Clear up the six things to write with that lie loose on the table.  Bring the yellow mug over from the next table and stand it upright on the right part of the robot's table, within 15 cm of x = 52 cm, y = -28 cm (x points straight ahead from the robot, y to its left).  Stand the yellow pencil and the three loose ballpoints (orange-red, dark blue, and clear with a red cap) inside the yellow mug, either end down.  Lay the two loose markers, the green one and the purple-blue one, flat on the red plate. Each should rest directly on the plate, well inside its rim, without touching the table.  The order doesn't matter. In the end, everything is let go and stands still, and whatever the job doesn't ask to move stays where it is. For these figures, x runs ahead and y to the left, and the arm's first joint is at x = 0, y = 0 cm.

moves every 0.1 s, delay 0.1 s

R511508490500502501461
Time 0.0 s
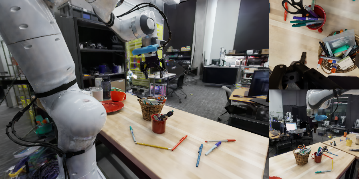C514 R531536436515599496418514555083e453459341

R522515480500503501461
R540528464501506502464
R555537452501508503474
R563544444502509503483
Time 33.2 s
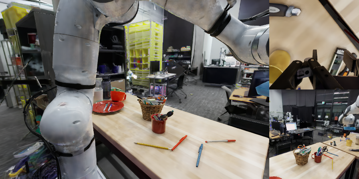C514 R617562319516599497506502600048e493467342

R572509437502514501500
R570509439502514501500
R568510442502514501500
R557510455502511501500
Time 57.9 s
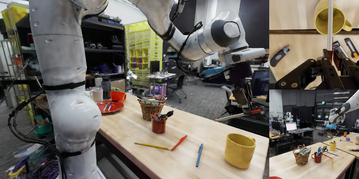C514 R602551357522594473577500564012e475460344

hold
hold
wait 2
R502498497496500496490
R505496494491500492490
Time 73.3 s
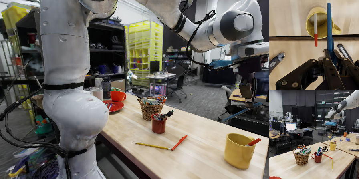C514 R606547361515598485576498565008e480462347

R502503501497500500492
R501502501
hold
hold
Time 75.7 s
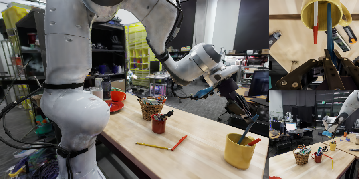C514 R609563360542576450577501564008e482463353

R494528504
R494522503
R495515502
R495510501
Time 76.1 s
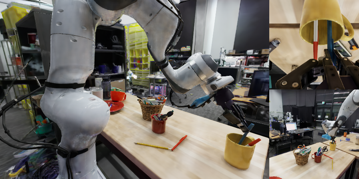C514 R608571361542575449577501564008e484464356

R495506500
R495504500
R495504500
R495503500
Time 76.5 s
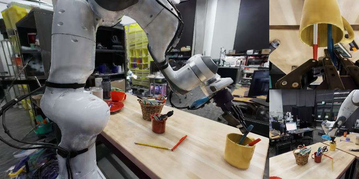C514 R608572362542575449577501564008e485465357

R496502499
R497500498
R498498498
R498497499
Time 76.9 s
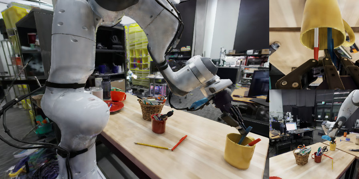C514 R607574361542576450576500565008e485464357

R498497500
R499498501
hold
hold
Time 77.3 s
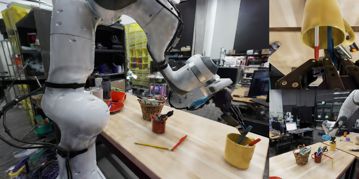C514 R607573361542576451576499565008e484464356

hold
hold
R500501499499500501518
R500501499499500501518
R500501499499500501518
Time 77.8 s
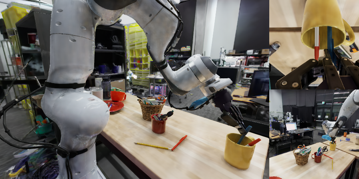C514 R607573362542576451576499565013e484464356

R500501499499500501509
hold
hold
hold
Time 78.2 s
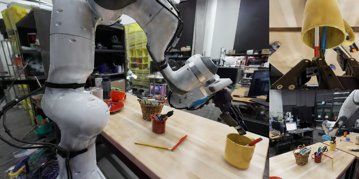C514 R607573362542576451576500565026e484464356

hold
hold
hold
hold
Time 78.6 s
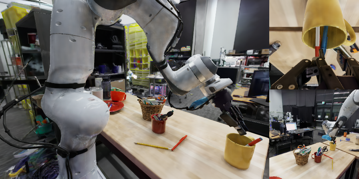C514 R607573361542576450576501565026e484464356

R495486508
R490472515
R484463524504495502518
R478459530508490505518
R474474531512480511516
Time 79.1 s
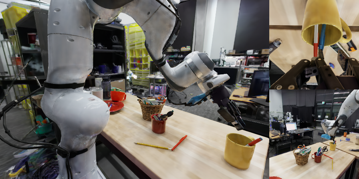C514 R605568365542576451575502566033e482463354

R471490529516473516506
R470505528517467520500
R471513528518464521500
R473515528516463522500
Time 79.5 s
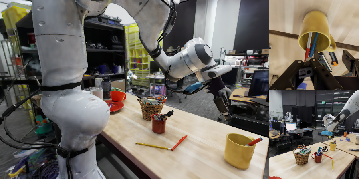C514 R599565374537589472555504583044e476461346

R475514530514463523500
R477513532511463523500
R478513531507463524500
R482512530503463525500
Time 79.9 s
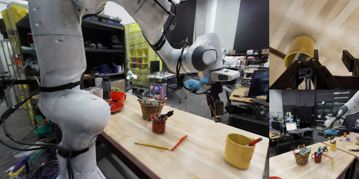C514 R589570382518598496519501598044e476461345

R487512529500464525500
R491513528496464525500
R493515528493464524500
R494517528490464523500
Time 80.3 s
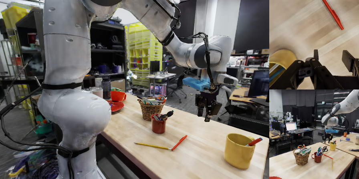C514 R580573390490600500481498598044e481463354

R494518528488464523500
R496517526486466521500
R498516523485468520500
R503512517487475515500
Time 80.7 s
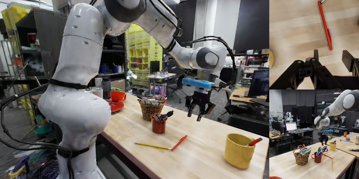C514 R573578399469594483446498584044e490471370

R507508509488480510500
R512503502491488504500
R513498497494494501500
R513495495496498499500
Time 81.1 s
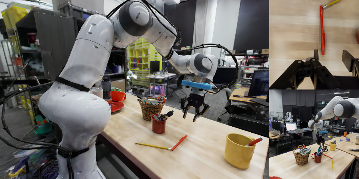C514 R571582404463587468430497572044e496479380

R511494494497500498500
R510495494497500498500
R509496495497500498500
R507497497497500498500
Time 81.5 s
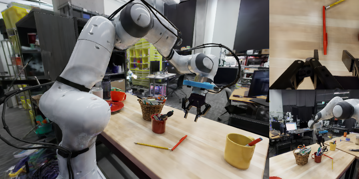C514 R573581403463587466429497571044e496480380

R505499499
R502501500
hold
hold
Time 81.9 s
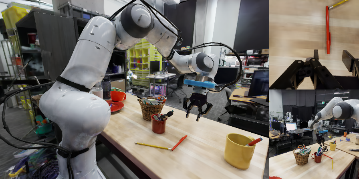C514 R575581402464586465429499570044e497480381

hold
hold
hold
hold
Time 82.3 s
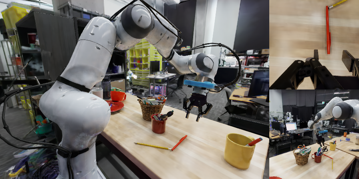C514 R574581402464586464429500571044e497480381

R494511498
R489523495
R481540492501499500500
R476554489
R477555489501498499493
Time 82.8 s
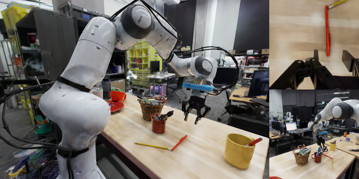C514 R572586401464586464429500571044e497481381

R479550490501499499493
R485537493501499498494
R491527496
R495515499
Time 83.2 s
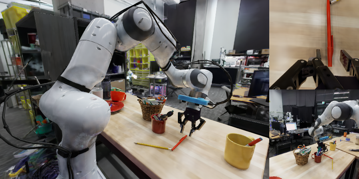C514 R567600398464585462428500570037e497482382

R497508500
R498505500
R498504500
R498504500
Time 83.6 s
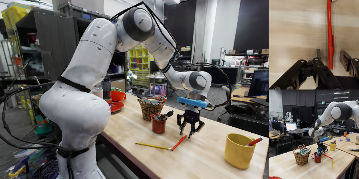C514 R567602398464585462428500570036e497482383

R497503500
R496501500
R496498501
R496497501
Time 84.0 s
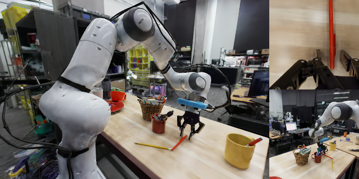C514 R567604398465586463428501569036e497482383

R497497501
R499498500
hold
hold
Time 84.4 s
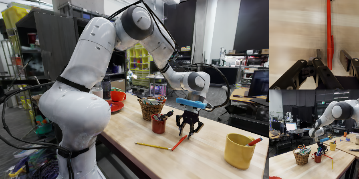C514 R566603398466587464428501570036e496481382

hold
hold
hold
hold
R501501501500500501464
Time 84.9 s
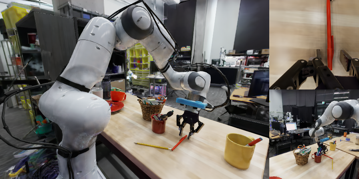C514 R566603398465587464429501570036e496481382

R501501501500500501464
R501500500500500500466
R501500500500499500477
R501500500500499500486
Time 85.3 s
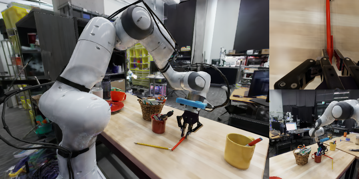C514 R565603398465587464429500570013e496481382

R501500500500499500489
R501500500500499500489
R501500500500499500489
hold
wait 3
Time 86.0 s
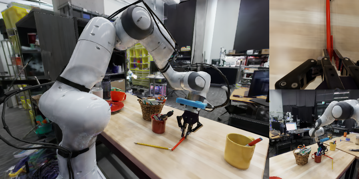C514 R565603398465587464429500570011e496480382

R501484500
R502468499500501500490
R507453493502508498490
R510442486504515496490
R517441475506526492490
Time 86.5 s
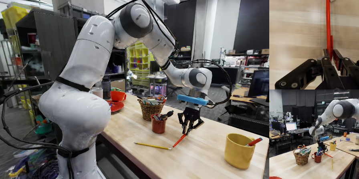C514 R568597399466588467430500571011e495479380

R521445469508535489490
R522452466509541487490
R521457466509544485490
R521461468508545483490
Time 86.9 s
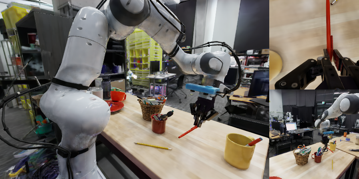C514 R578581390470594482455503589011e492472369

R520462471507545482490
R520462472505544482490
R520461472503544482490
R522461469500544482490
